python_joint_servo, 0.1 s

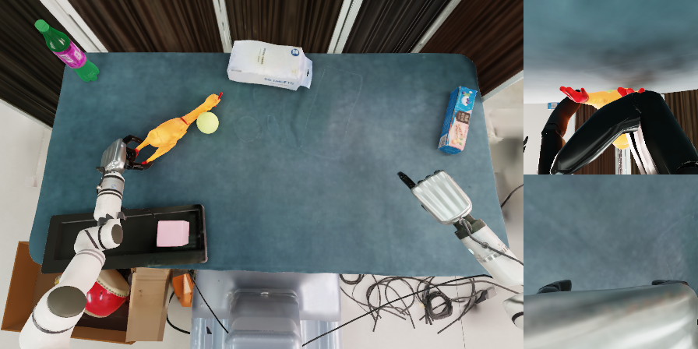R joints 27 -64 7 -67 -109 65 -3, 443 -371 167, 23 21 -95, 71 63 31, 95, tips -22 70 138, -29 153 142, -31 76 88, -43 82 70, -59 83 59. L joints -50 -99 -5 -28 41 24 -29, 590 364 34, 41 -75 -52, 89 46 4, 63, tips 28 85 126, 48 138 141, 41 79 87, 54 82 72, 65 80 56. Camera 300 -8 899, 25 2 -97, -1 -100 -2
right.servo_j([0.465, -1.112, 0.126, -1.169, -1.905, 1.130, -0.046])
right.gripper.move(0.095)
right.move_thumb(-0.022, 0.070, 0.138)
right.move_index(-0.029, 0.153, 0.142)
right.move_middle(-0.031, 0.076, 0.088)
right.move_ring(-0.043, 0.082, 0.070)
right.move_little(-0.059, 0.083, 0.059)
left.servo_j([-0.872, -1.724, -0.081, -0.495, 0.719, 0.426, -0.503])
left.gripper.move(0.063)
left.move_thumb(0.028, 0.085, 0.126)
left.move_index(0.048, 0.138, 0.141)
left.move_middle(0.041, 0.079, 0.087)
left.move_ring(0.054, 0.082, 0.072)
left.move_little(0.065, 0.080, 0.056)

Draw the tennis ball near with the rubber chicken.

right.gripper.move(0.100)
left.servo_j([-0.858, -1.730, -0.046, -0.458, 0.930, 0.429, -0.696])
left.gripper.move(0.019)
left.move_index(0.048, 0.139, 0.141)
